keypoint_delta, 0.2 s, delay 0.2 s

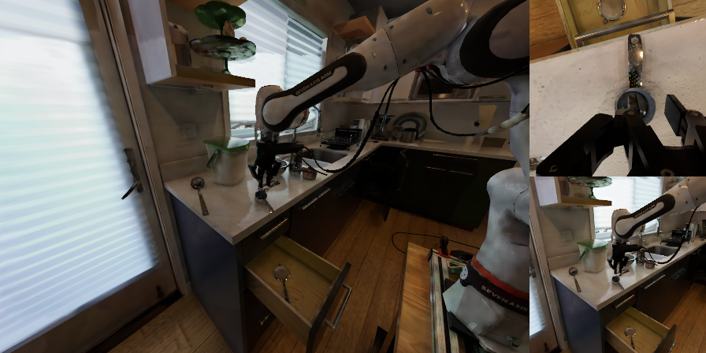R 1 272 610, -3 100 0, -85 -3 -53, 32. Camera 377, 0 37 93, 100 -1 0

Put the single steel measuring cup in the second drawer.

R474499532507498499509501496
